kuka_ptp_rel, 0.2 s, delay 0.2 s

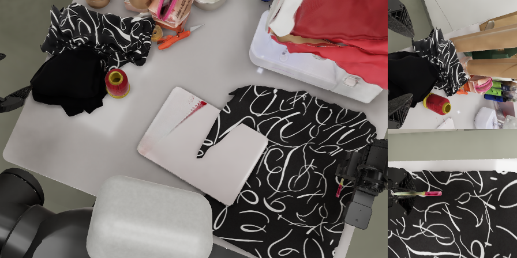R joints -78 -60 88 -86 40 -66 56, 404 -324 62, 0 0 -100, -12 99 0, 5. L joints 33 8 61 -140 0 46 -76, 265 456 166, 75 -28 -59, -35 -94 -1, 92. Camera 138 -53 1303, 16 8 -98, 46 -89 0

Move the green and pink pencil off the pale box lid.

R: PTP_REL {A1 1.16, A2 0.52, A3 -0.15, A4 0.63, A5 2.08, A6 0.62, A7 -1.68}
R: GRIP(0.0)
